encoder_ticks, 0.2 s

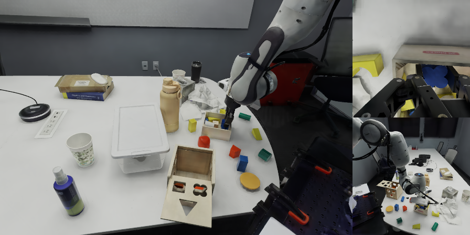R joints -25 51 0 -116 -15 174 -44, 536 -224 53, 10 -8 -99, -54 83 -12, 38. Camera 180 496 611, 57 -59 -58, -70 -72 4
1768,2626,2051,730,1876,4025,1546,38

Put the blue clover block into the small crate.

1782,2652,2040,757,1878,4036,1553,0
